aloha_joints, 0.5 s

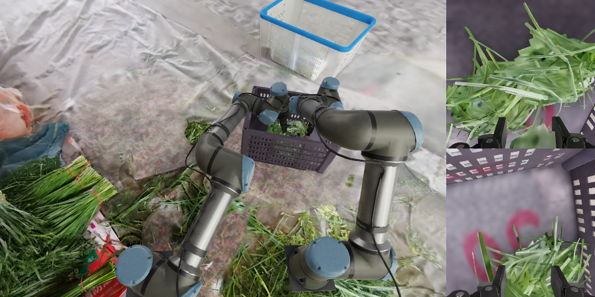R joints -94 -132 -84 -60 93 113, 667 -462 171, -11 5 -99, -88 45 12, 49. L joints -120 -164 -27 -69 77 -119, 712 -337 154, 5 -25 -97, 100 -4 6, 49. Camera -144 24 1237, 56 -1 -83, -4 -100 -1
[-2.102, -2.870, -0.469, -1.200, 1.343, -2.069, 0.56, -1.633, -2.308, -1.460, -1.040, 1.628, 1.976, 0.55]

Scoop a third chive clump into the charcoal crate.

[-2.106, -2.899, -0.466, -1.173, 1.323, -2.076, 0.55, -1.630, -2.345, -1.452, -1.025, 1.624, 1.972, 0.55]
